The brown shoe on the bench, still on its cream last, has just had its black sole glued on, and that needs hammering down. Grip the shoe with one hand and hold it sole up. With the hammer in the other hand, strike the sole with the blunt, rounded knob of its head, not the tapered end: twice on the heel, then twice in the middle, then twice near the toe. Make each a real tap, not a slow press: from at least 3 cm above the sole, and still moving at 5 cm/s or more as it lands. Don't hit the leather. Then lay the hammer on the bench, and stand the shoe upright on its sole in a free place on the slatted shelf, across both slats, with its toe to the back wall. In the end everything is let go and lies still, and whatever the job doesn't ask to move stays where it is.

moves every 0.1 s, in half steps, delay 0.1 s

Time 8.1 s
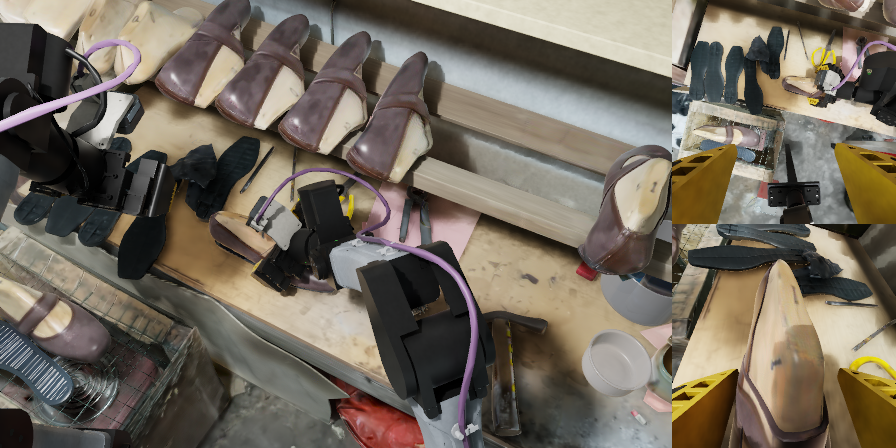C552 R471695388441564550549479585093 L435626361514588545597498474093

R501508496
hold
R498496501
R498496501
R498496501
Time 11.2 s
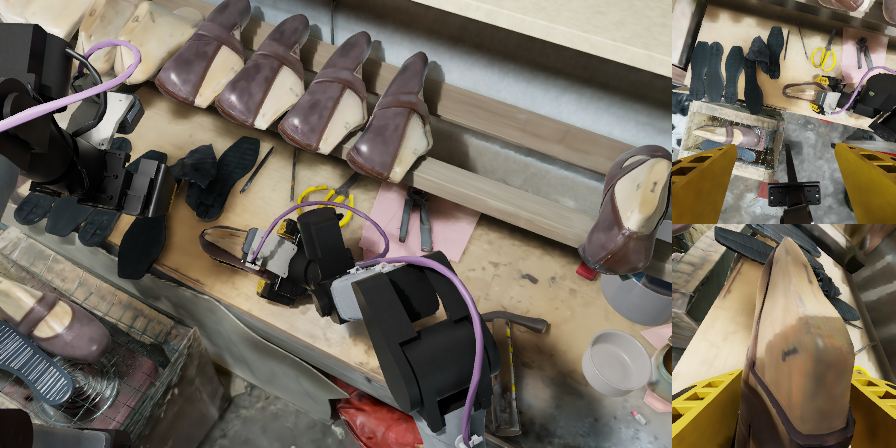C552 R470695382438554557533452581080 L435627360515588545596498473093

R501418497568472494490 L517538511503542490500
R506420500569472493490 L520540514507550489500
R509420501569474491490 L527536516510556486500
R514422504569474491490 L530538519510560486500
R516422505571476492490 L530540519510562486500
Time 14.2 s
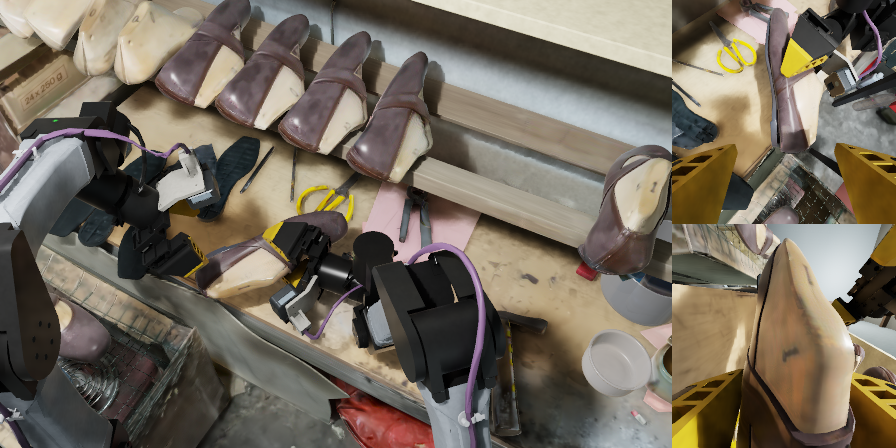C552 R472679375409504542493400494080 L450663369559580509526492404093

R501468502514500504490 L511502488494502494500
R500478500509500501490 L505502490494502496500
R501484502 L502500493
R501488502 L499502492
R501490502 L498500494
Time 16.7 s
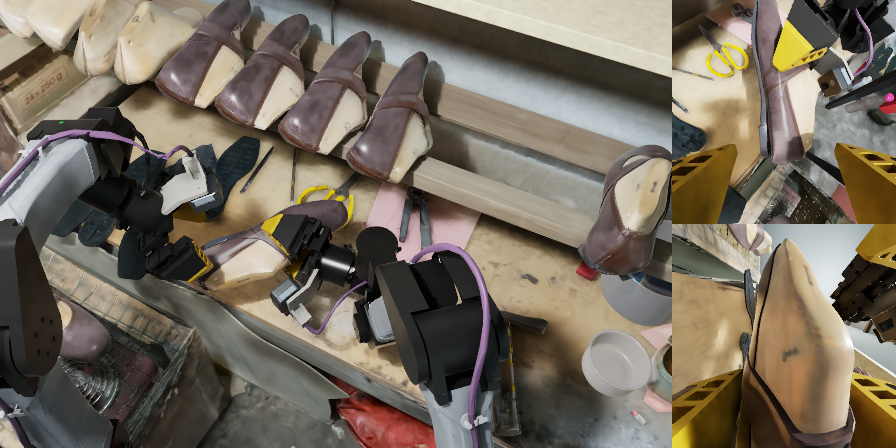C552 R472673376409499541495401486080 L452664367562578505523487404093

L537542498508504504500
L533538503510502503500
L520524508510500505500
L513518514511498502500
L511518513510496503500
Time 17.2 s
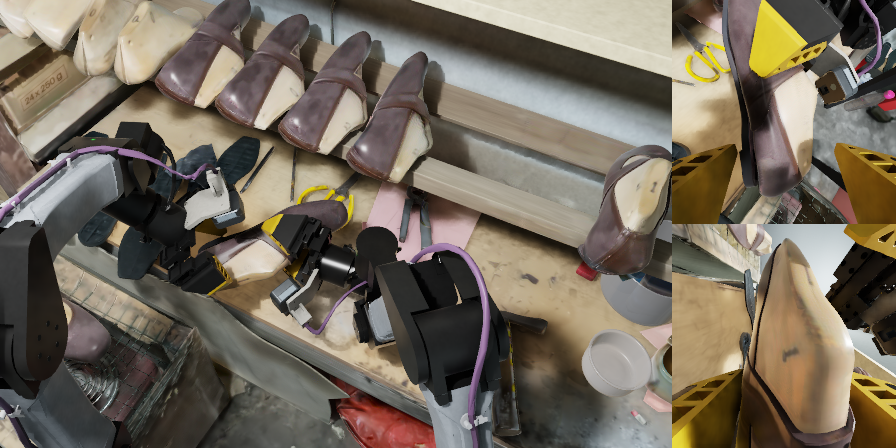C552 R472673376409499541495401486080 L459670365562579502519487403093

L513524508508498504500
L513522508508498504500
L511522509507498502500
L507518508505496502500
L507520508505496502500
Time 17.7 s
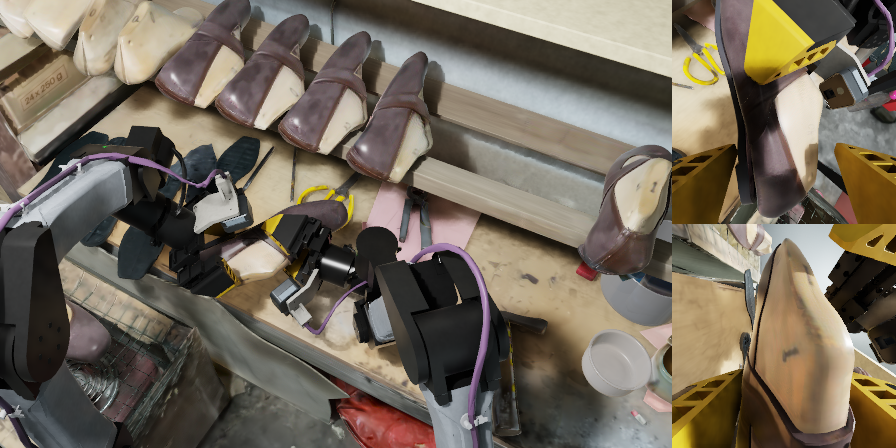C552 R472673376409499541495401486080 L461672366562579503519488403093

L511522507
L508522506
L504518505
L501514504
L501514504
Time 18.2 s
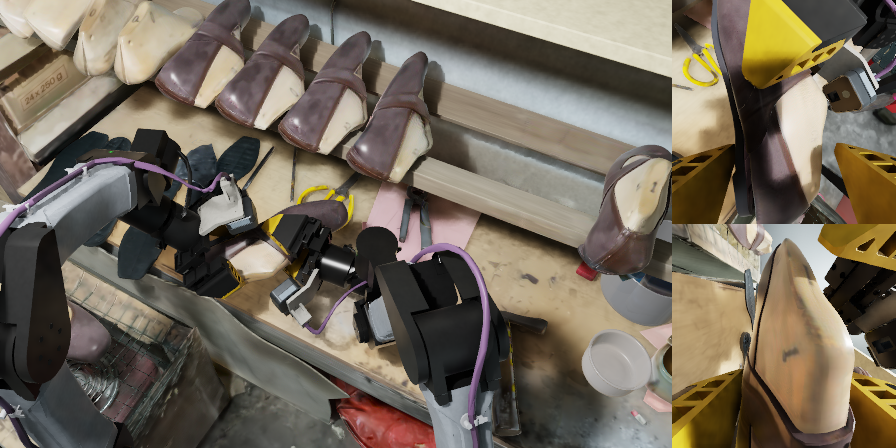C552 R472673376409499542495401486080 L462674366562579504520489403093

L501514502
L501512502
L499510503
L499504504
hold
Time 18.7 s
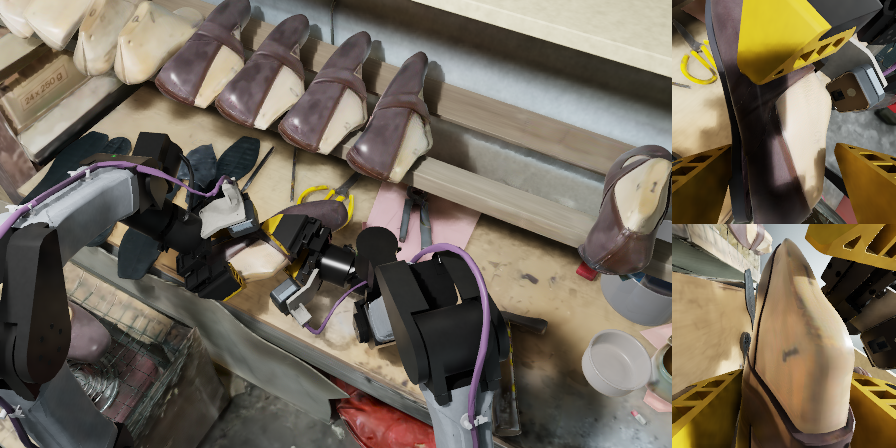C552 R472673376409499542495401486080 L463675366561579505521490403093

hold
hold
hold
hold
L499498498500502500460
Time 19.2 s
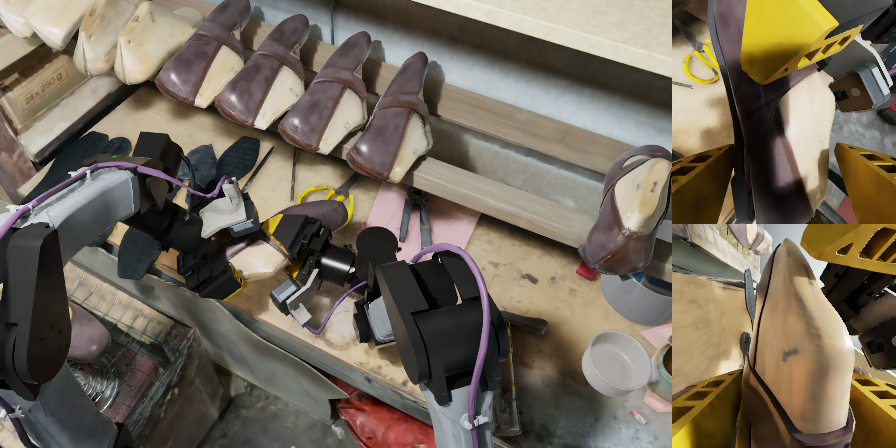C552 R472673376409499542495401486080 L463676367561579506521491403093

L499498498500502500460
L501498497500502500460
L501498497500500500460
L500498500500500500460
hold
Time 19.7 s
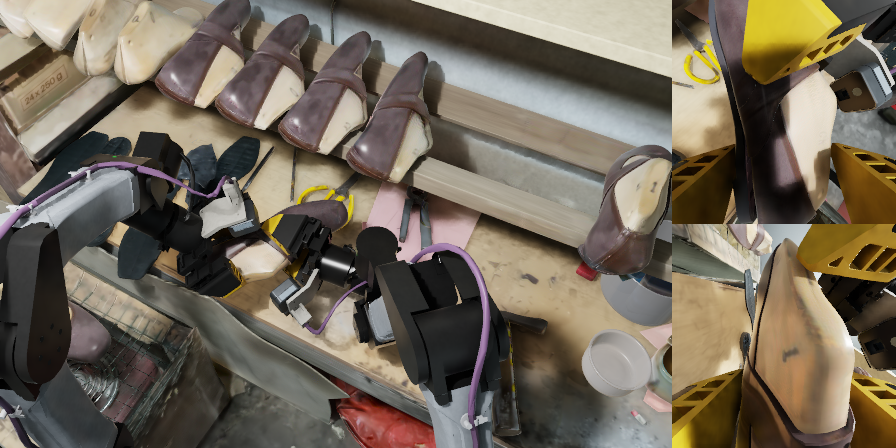C552 R472673376409499541495401486080 L462676367560579506521491403085

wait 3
R500508500498500501514
R500514500498500501514
R500514500498500501513
R500520500 L504494499
R513522495 L504494499
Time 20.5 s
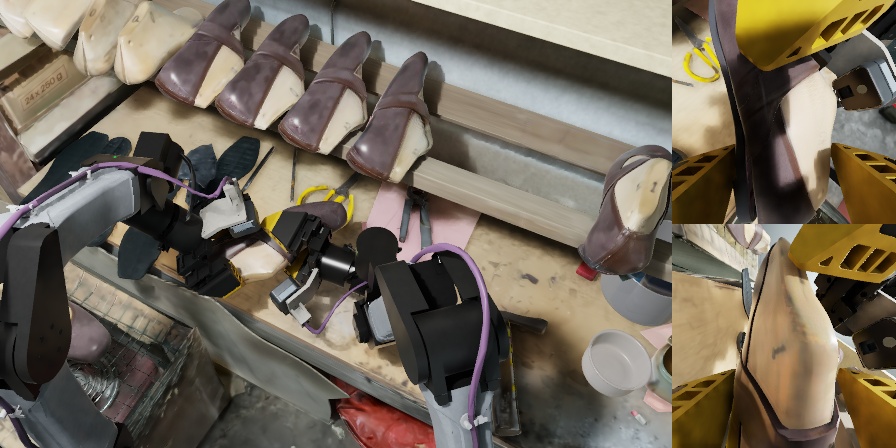C552 R472672376409497541495401484093 L462676367559580506521492403085

R526522489 L504496499
R549522477 L504496499
R571524467493500498500 L500496500
R582520461489500499500 L499494503
R573514454485498501500 L504492505
R556512447475500502500 L506492504502502493490
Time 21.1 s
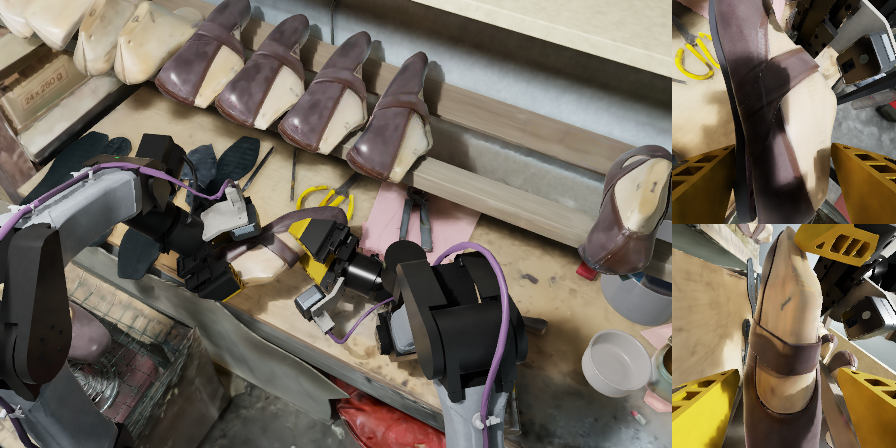C552 R484673373412496547495402482093 L462677366558581504521490403085

R547514441465504504500 L506492506502502493490
R542516443454512507500 L508490506510504492490
R541518448448520509500 L509488507516504492490
R543524453443526511500 L513484508531508491490
R548532460436532511500 L515476512546512493490
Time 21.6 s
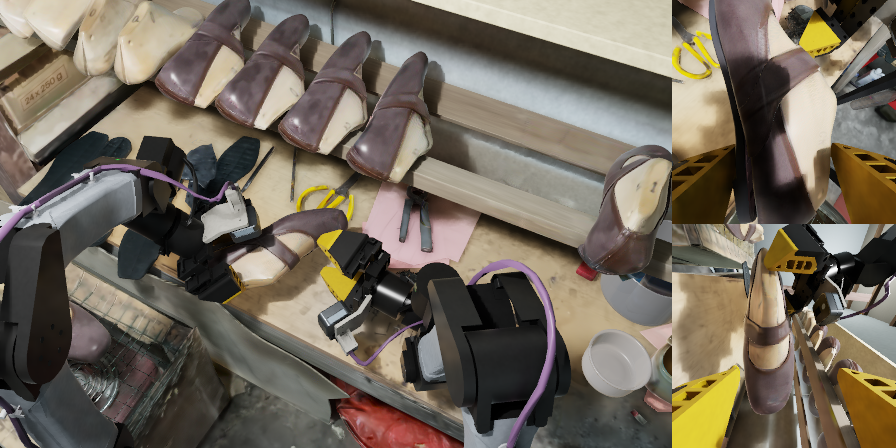C552 R493667363416496554498400490093 L462678365558581504521489403085

R553542465430536511500 L517462519561516492490
R554550467425538511500 L519454531569518491490
R555558464422538512500 L523454536573520490490
R555566462420538513500 L525458536573520492490
R557576457418538514500 L525456536573520492490
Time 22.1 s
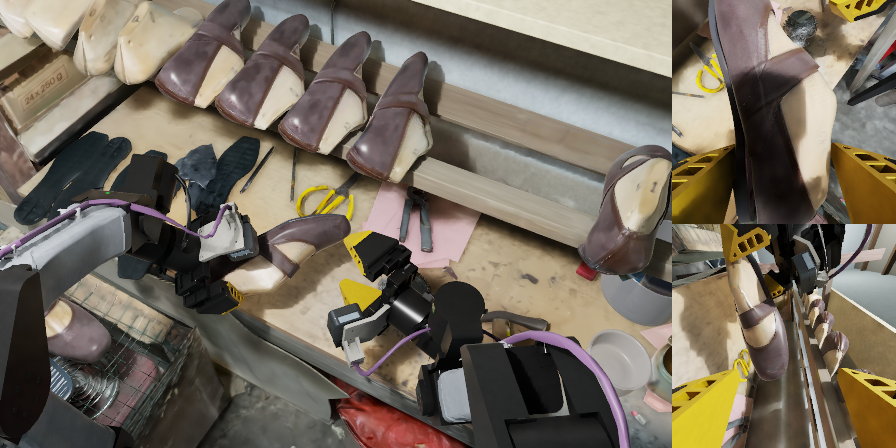C552 R502659356429502571506401509093 L462677363561577519515512402085

R556584455417538516500 L528450539575522491490
R556590455417538518500 L528444543579522490490
R556596455418538520500 L528440545581520489490
R558602453421538523500 L528436543583520488490
R560604452422538527500 L528430545583520490490
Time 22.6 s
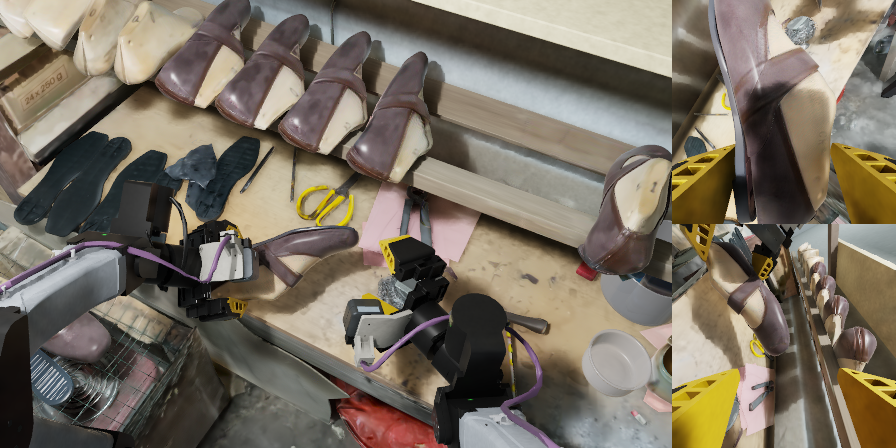C552 R512656351446513583522407529093 L464678362565569533506538408085

R560606452426538530500 L529426547585520490490
R558602453431538532500 L529422547587520489490
R556600453433538534500 L528418545589520488490
R556600453436538535500 L528416543589520488490
R556596453439538538500 L528410543591518488490
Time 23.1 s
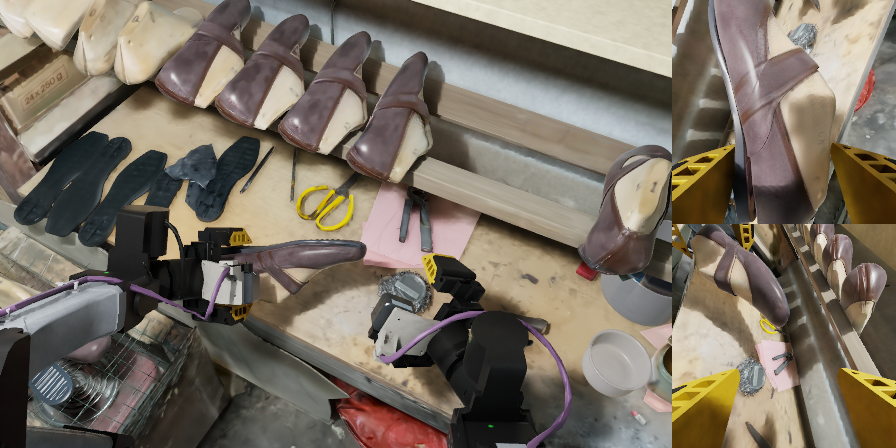C552 R523660346463524590545420540093 L467678363570555545499563423085

R553598452439538538500 L527406541592518490490
R551596451442538539500 L526408540592518490490
R550594449442538541500 L526412538590516490490
R549594447442540541500 L524418534587516489490
R547594446442538541500 L521418531587514489490
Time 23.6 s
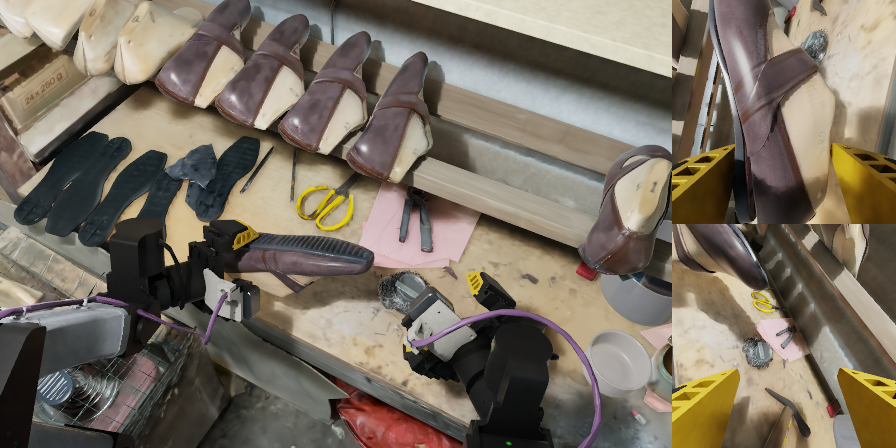C552 R535663342480532592569438537093 L470674365578536552495586449085

R545592446445538542500 L521414529589514488490
R548586448445538542500 L517410526592512490490
R546578448449538543500 L514410523585510490490
R544568451451538542500 L511412519577506490490
R541560452454538543500 L504420518563500491490
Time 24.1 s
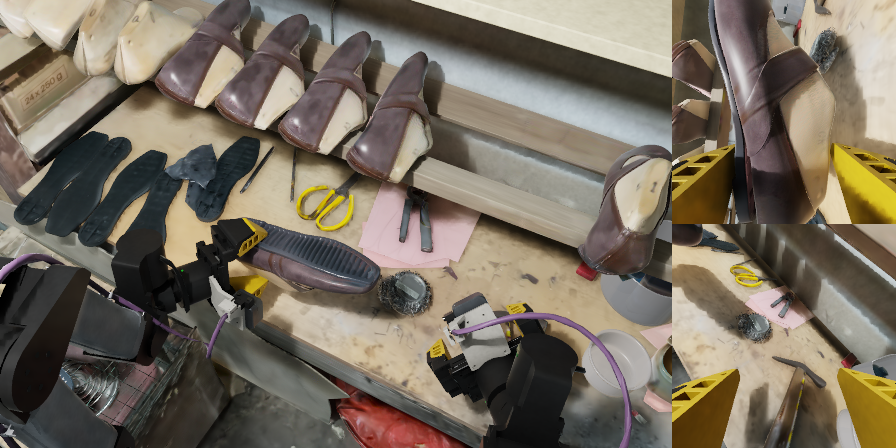C552 R547671336495547588588460526093 L473671367585517550494597477085

R539556453456538543500 L499430515548496492490
R537562453456538543493 L496440514538492493490
R529568454456536543493 L494450515532490493490
R515566459458526538500 L493456517528490495490
R506564462464522536482 L493462517523490494490
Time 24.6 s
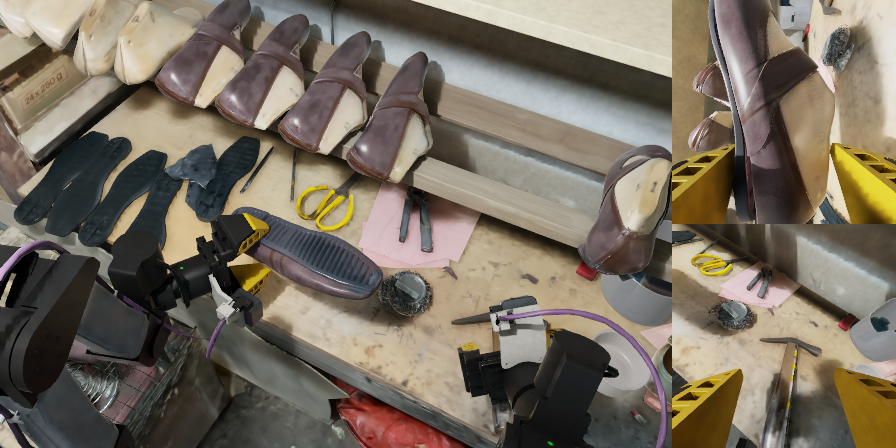C552 R558674333507558581598479507087 L474666367587508548496600491085

R503562465467520533482 L493466515520490495490
R502560468468518530491 L494468515518490496490
R500556468469516528500 L495474510513492495490
R497550472471514525500 L498480507509496497490
R497548472472514524489 L499486503506498498490
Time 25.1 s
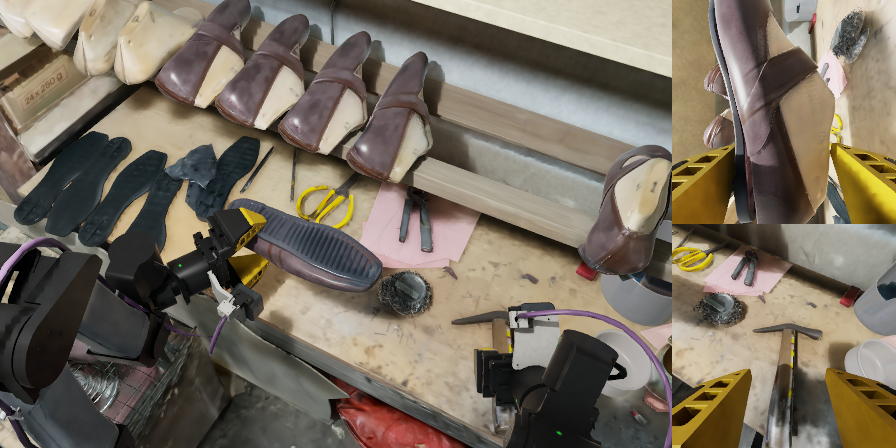C552 R561678331509565576599490496069 L474663369585503552497600499085

R496550470472514524489 L500494500
R496552470472514524495
R494548470474510522500
R490542472476506521500
R486536473479502518500
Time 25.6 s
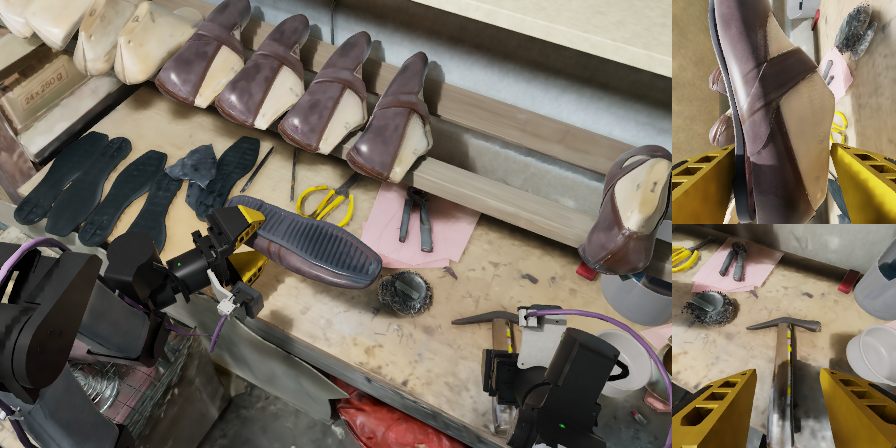C552 R563681330511568572599495489059 L474662369585502552498600501085

R485534474478502516500
R483536474478500516500
R483536474478500516500
R483534474480500515500
R485530475483500512500
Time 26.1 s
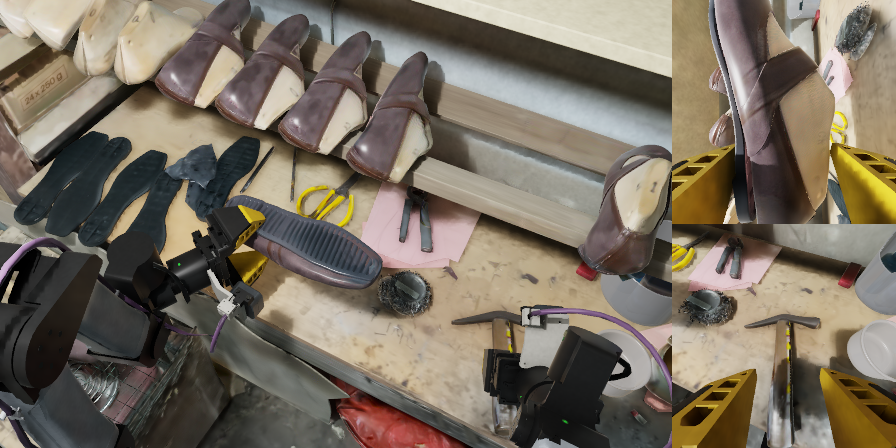C552 R563682330511571570599497488059 L474662369585502552498600501085

R487522481486500509500
R489514487492498507500
R493508492495498504500
R494504496
R496500499
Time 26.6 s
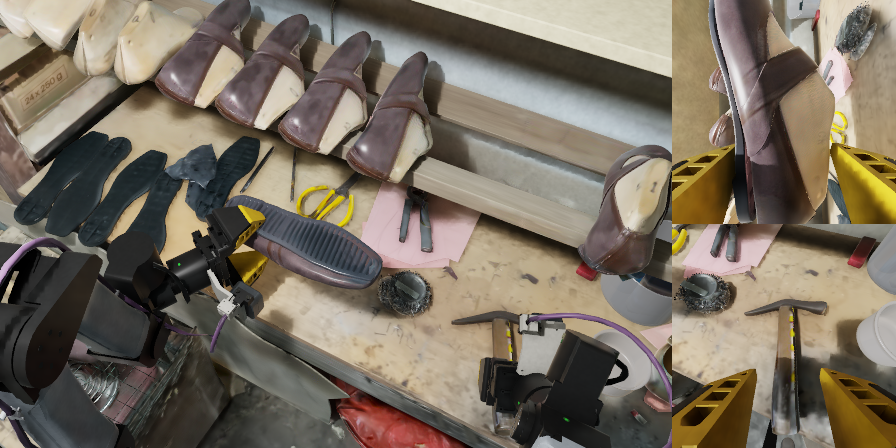C552 R562685327508576565599500487059 L474662369585502552498600501085

R497498503
R497498503
R497498503
R497498503
R499498503
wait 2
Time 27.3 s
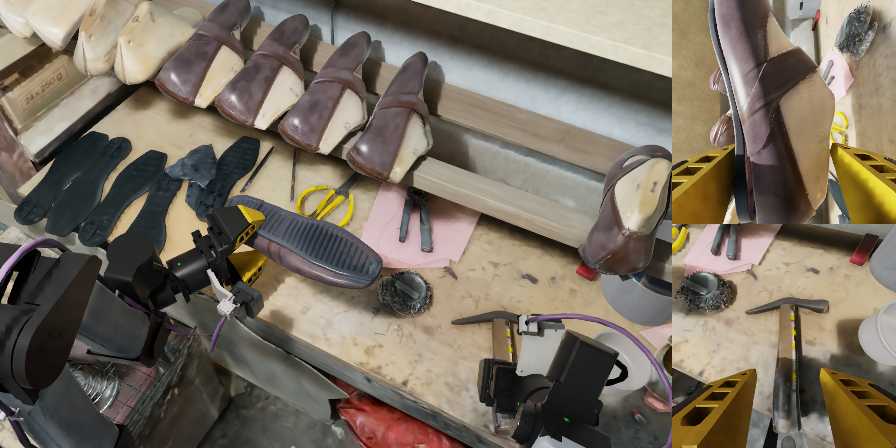C552 R561686327507576565599501488059 L474662369585501552498600501085

hold
hold
hold
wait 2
R501510508
R501520515
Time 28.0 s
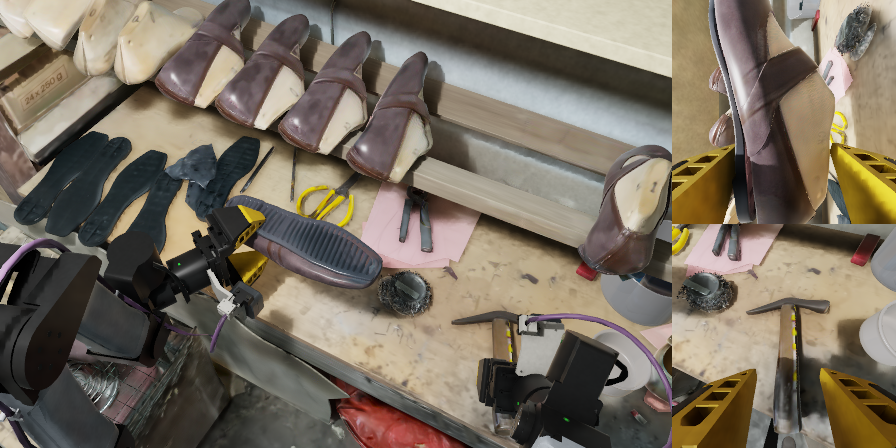C552 R561686327507576565599501488059 L474662369585502552498600501085

R500538523499502498500
R500546523
R500548519
R505534509501508497500
R508528506502508495500
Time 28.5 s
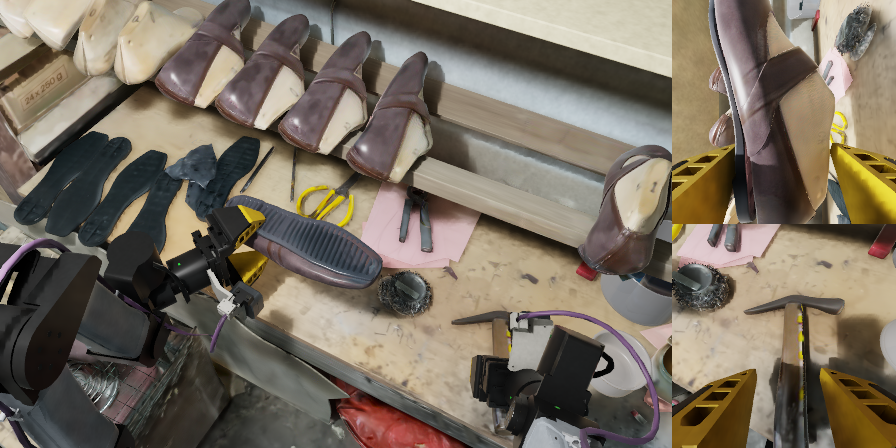C552 R560692331504577564599503490059 L474662369585502552498600501085

R509526501502508495500
R507532495499508496500
R504534492497508497500
R504530492499508496500
R504526492499508496500
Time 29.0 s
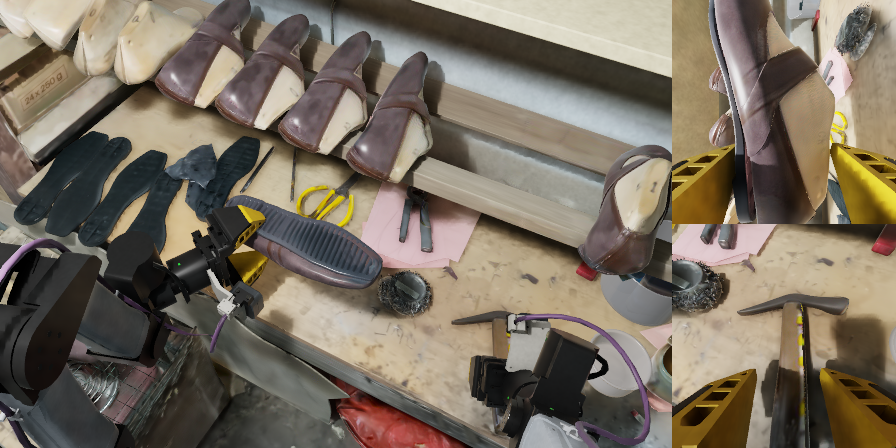C552 R561695332505575566599502490059 L474662369585502552498600501085

R503526490497508497500
R505528490497506497500
R502526489497506497500
R502522487497506497500
R504516488497508497500
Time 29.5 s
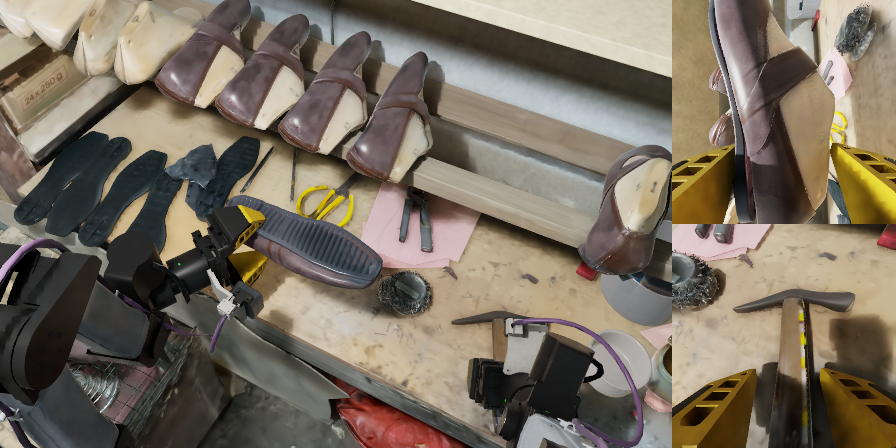C552 R561698332505575566599502490059 L474662369585502552498600501085

R504514488497508497500
R504516486495508498500
R504516486495506498500
R502514489495506498500
R502510493
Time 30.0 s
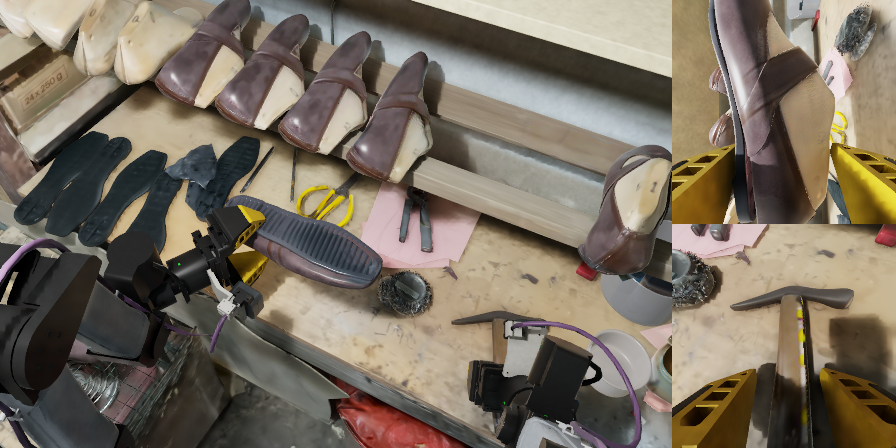C552 R561699332507575566599502488059 L474662369585502552498600501085

R501504497
hold
hold
hold
hold
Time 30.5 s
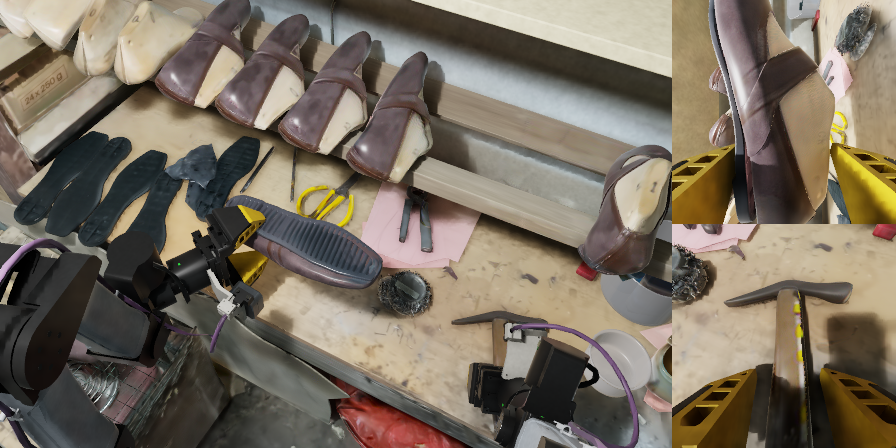C552 R561700331509576565599500486059 L474662369585502552498600501085

R500502500501498502489
R500504500501498502489
R500502500500498500487
R500500500500498500492
hold
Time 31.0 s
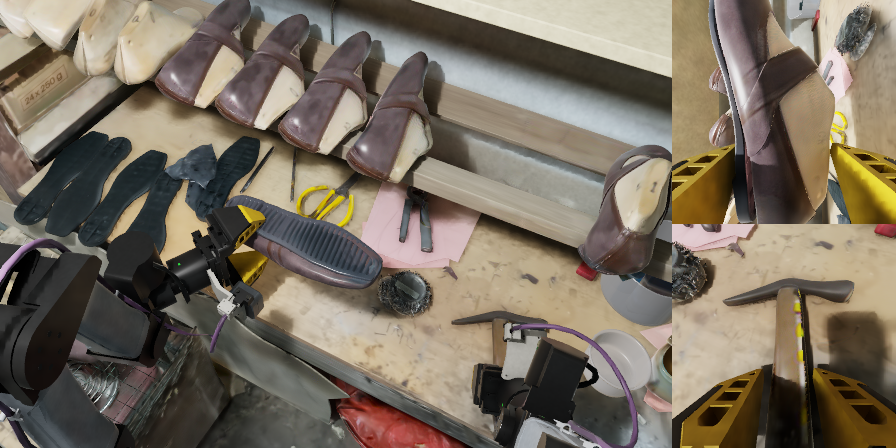C552 R561700331508576564599501486043 L474662369585502552498600501085

hold
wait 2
R498500501500498500493
R498500501500498500493
hold
hold
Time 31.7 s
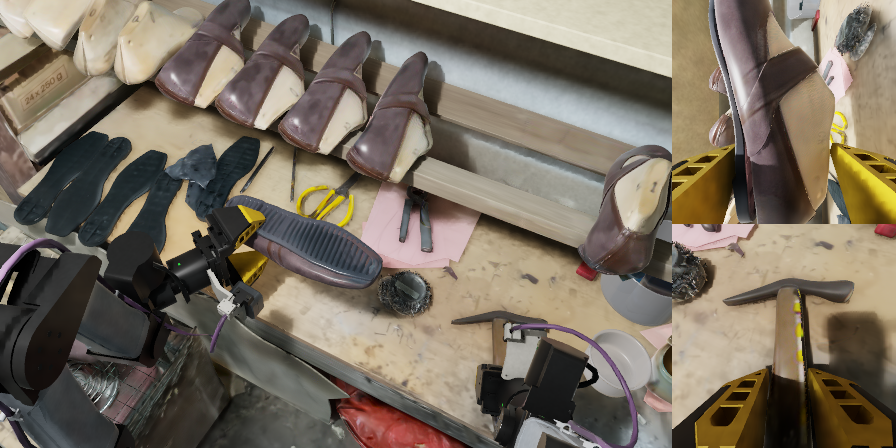C552 R561700331508576564599501486034 L474662369585502552498600501085

hold
hold
R498500501500500500466
R498500501500500500466
R500500500500500500467
hold
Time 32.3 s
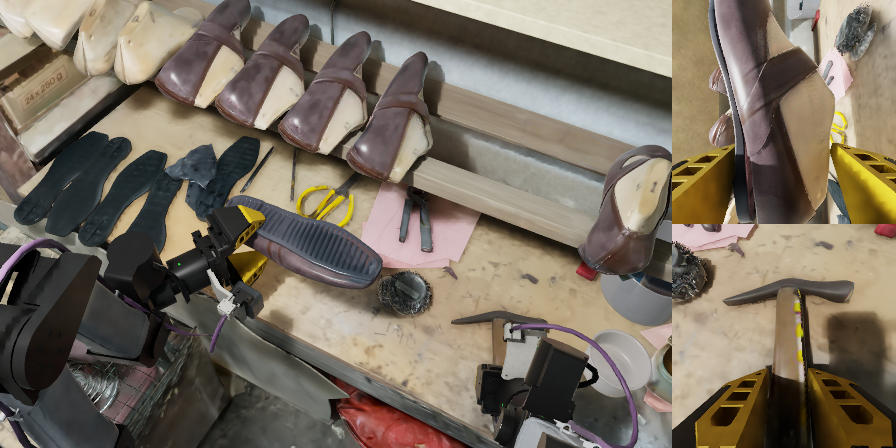C552 R561700331508576564599500487034 L474662369585502552498600501085

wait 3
R499486496
R497472492501500502490
R495446487499498504490
R493422486502498506490
R485396494505498513490
R478378503508496518490
R458368508507494532490
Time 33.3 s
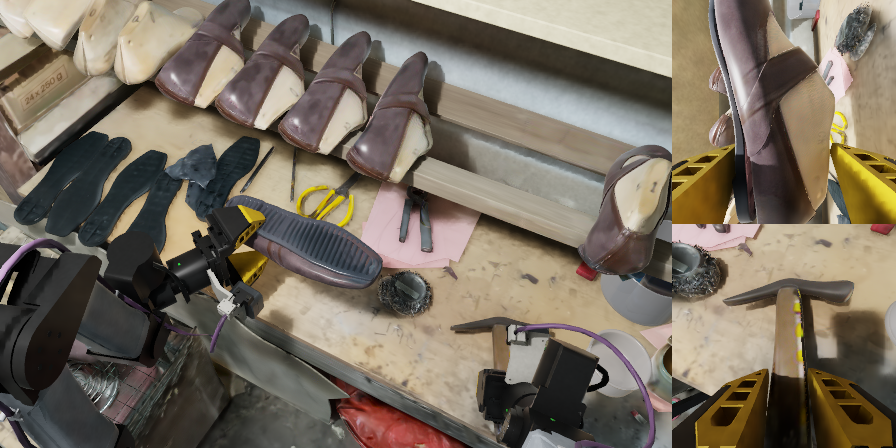C552 R559692326505579561599503487034 L474662369585502552498600501085

R442370503502492544490
R425370498499492553490
R416368495499492559490
R408366491498492562490
R406362492501490563490
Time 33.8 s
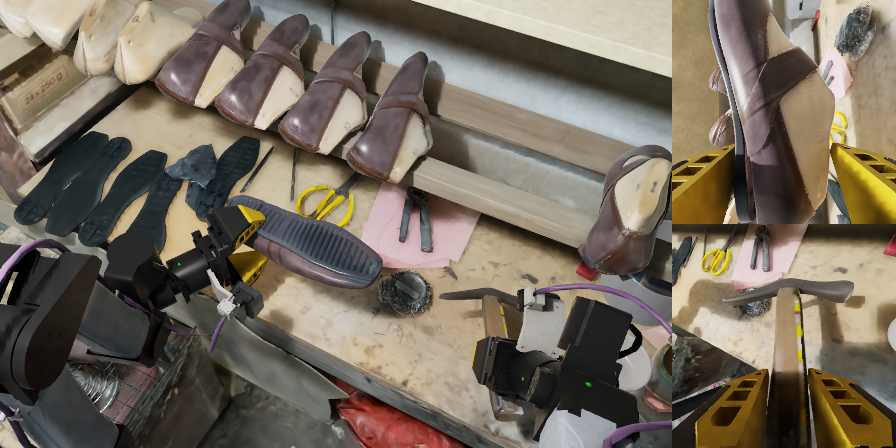C552 R551671327485579560596526490034 L474662369585502552498600501085

R400358492501490563490
R399360490499488566490
R399360488498488566490
R401362488496488569490
R399362488494488570490
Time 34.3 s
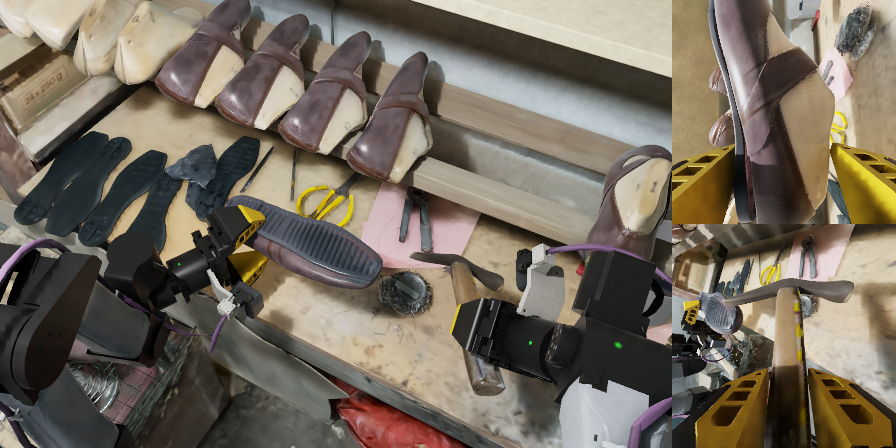C552 R537648327458570557583555494034 L474662369585502552498600501085

R396360487496488569490
R394368494496488567490
R394374499497488565490
R398388510497490558490
R404398523499492553490
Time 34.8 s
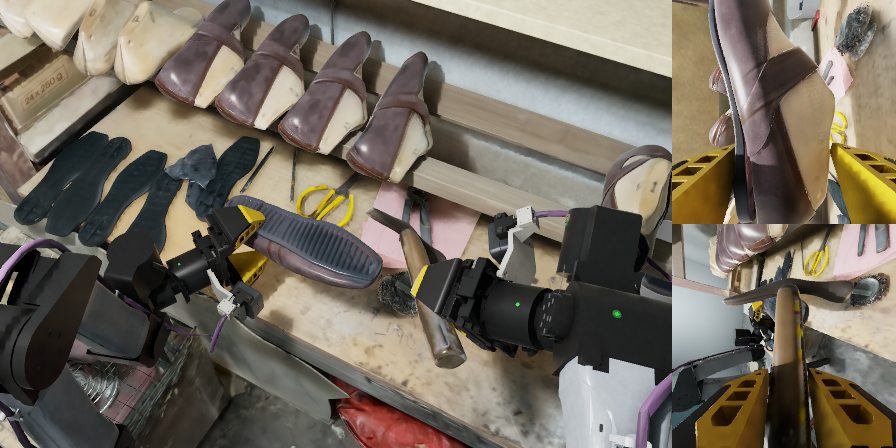C552 R520630327434556551561579494034 L474662369585502552498600501085

R425408528506494542490
R429414539511496538490
R425418547514496535490
R427426546515494531490
R427440553514496527490
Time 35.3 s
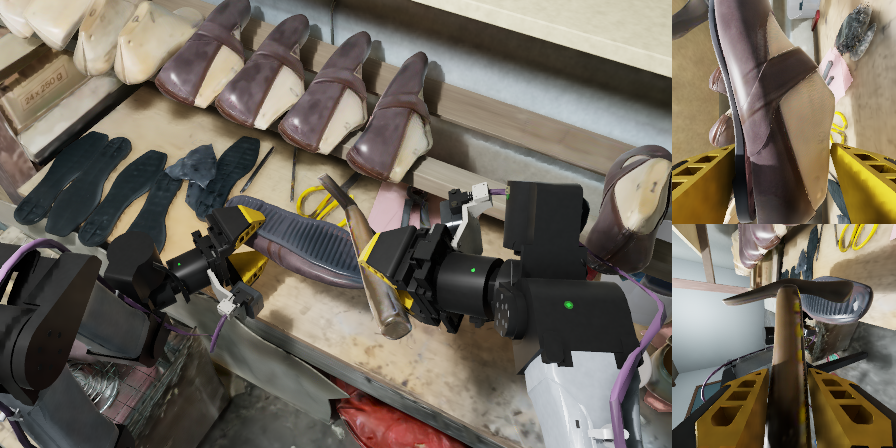C552 R505622332422543546544589490034 L474662369585502552498600501085

R430450560513500525490
R429456563516502522490
R428454567518502521490
R429448571520504521490
R430444573522504520490
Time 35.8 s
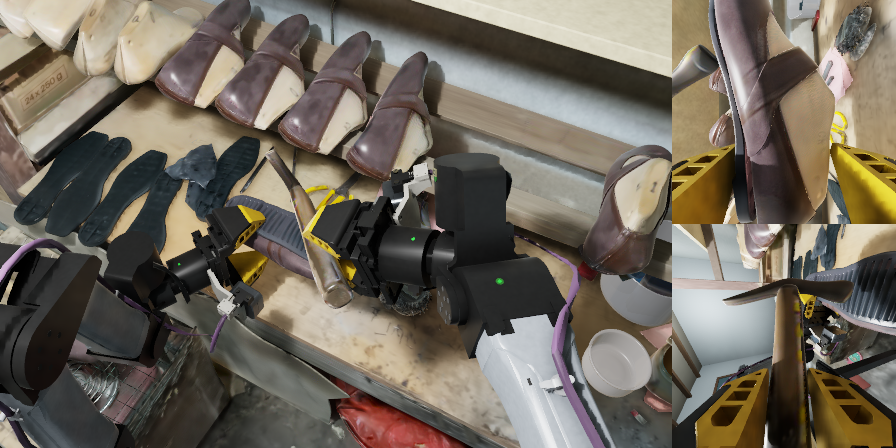C552 R490623340416536541534593487034 L474662369585502552498600501085

R433440570522506522490
R439432563524506521490
R448422558528506520490
R454414552530506519490
R463408547532506519490
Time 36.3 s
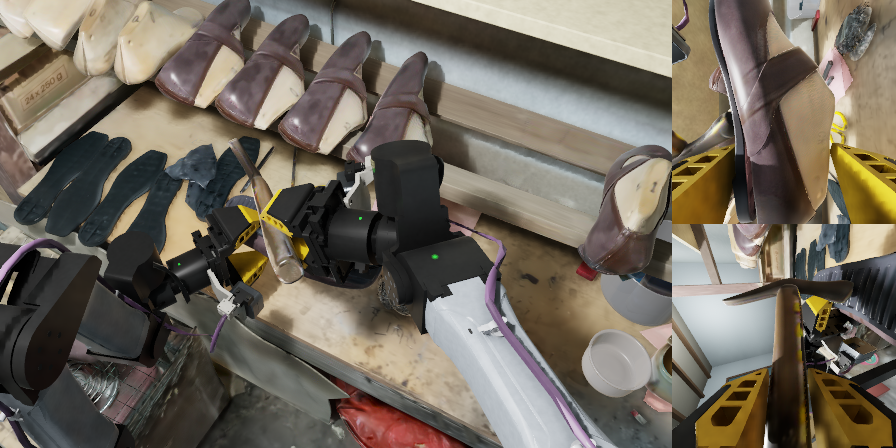C552 R478627349414534539529594482034 L474662369585502553498600501085

R468408541532504519490
R474408534531504517490
R474412530531504517490
R475412526531502515490
R475414526531502515490
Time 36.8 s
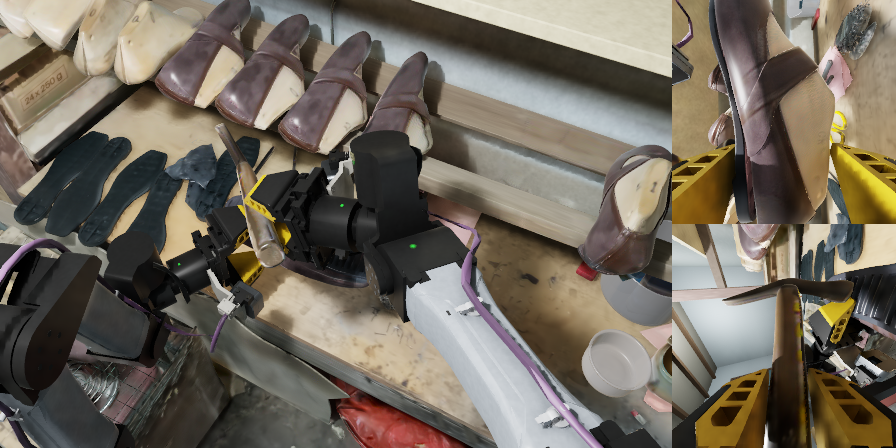C552 R473626354414530541525595483034 L473662369585502553498600500085

R475416526529502516490
R479418524529502516490
R484416520528502514490
R489414517528502514490
R491412516530502513490
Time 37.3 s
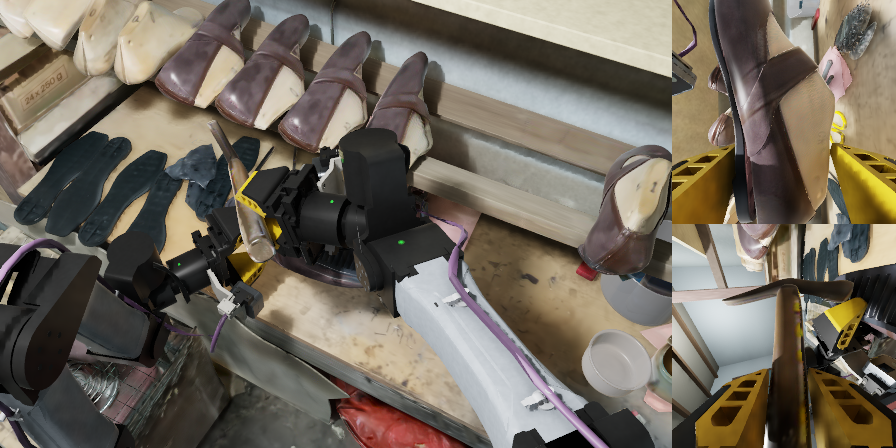C552 R470627355413529540524595483034 L473662369585502553498600500085

R492412513530502513490
R492412513530502513490
R492420513529502511490
R495440510524502509490
R500462506516502505490
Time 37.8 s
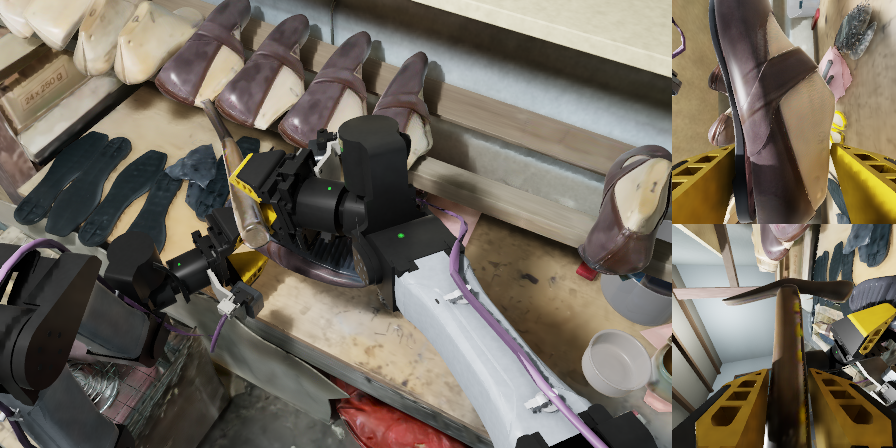C552 R469620357412523542521597490034 L473662369585502553498600500085

R501480504510502503490
R502490499
R502492499
R501494497
R501498497
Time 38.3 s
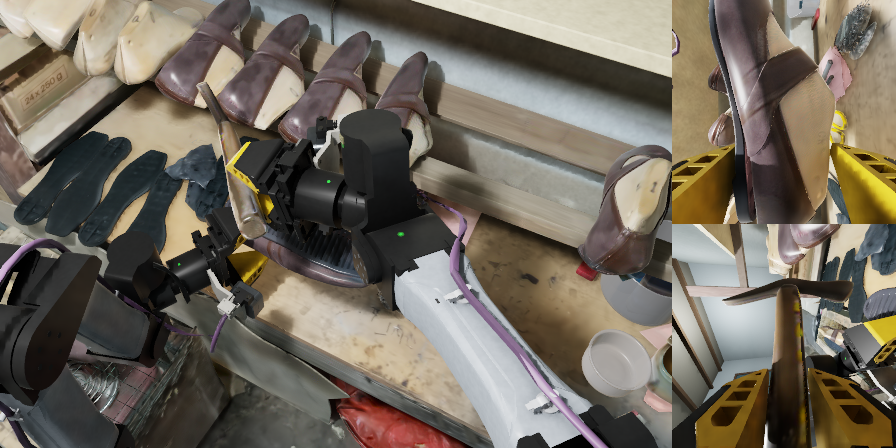C552 R469616358412519544519598495034 L473662369585502553498600500085

R501498496
R501498496
R501498496
R501498496
R501498496
R501498497
R501498497
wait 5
R489516493
R478528486
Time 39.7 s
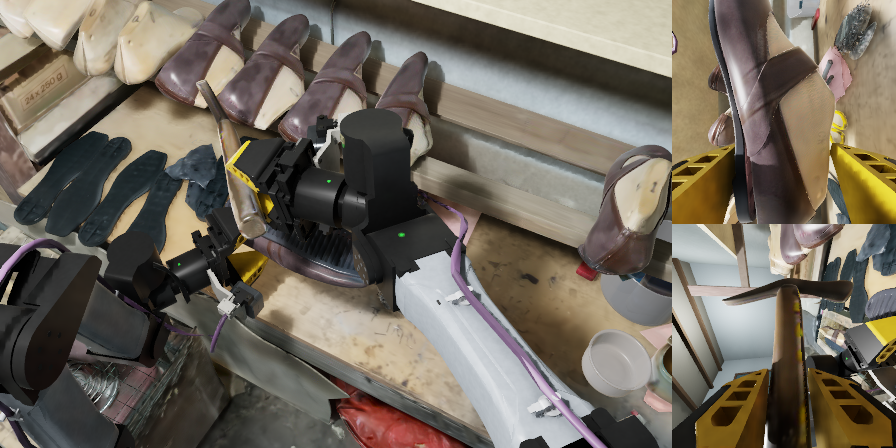C552 R469616358412519545519598496034 L473662369585502553498600500085

R473534484
R476536487
R489554498
R499574504
R503574508
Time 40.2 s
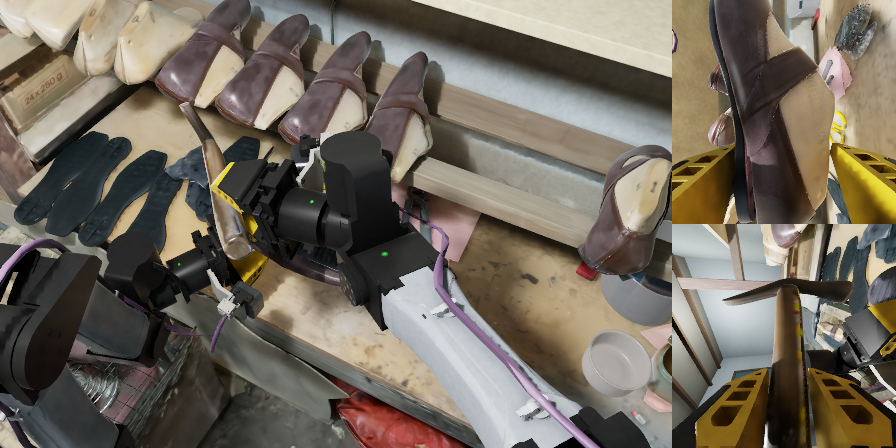C552 R464622354412519543519598496034 L473662369585502553498600500085

R501578508
R499578511
R498574511
R496526514
R496482514493502498490
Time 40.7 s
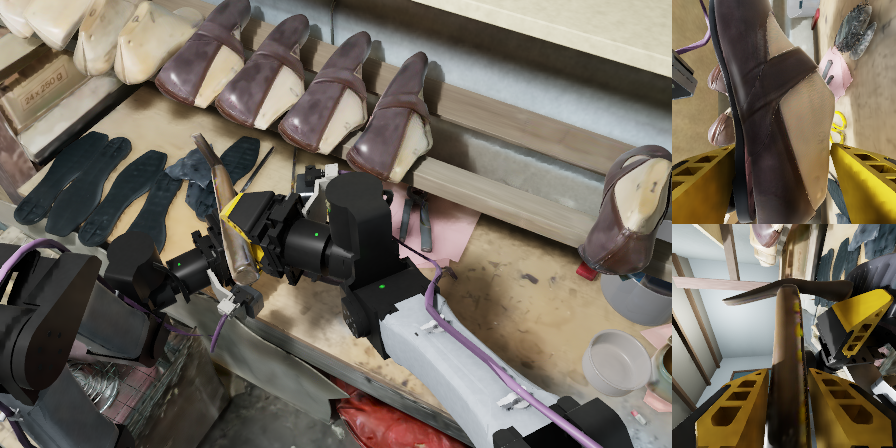C552 R465632353412517544518598498034 L473662369585502553498600500085

R496446514493502498490
R498416513493502498490
R499472509492502496490
R503540501490502495490
R504586499485502493490
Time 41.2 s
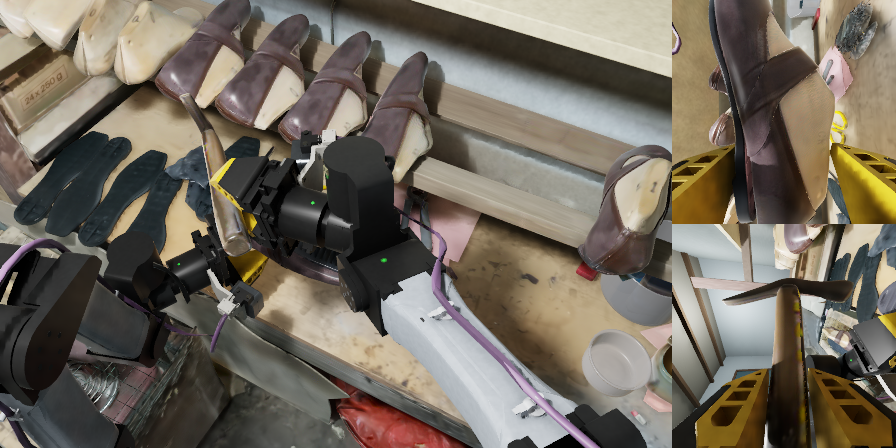C552 R464619355411513545516599502034 L473662369585502553498600501085

R503616501485502493490
R500612506490502495490
R498590511
R496528514
R496484514
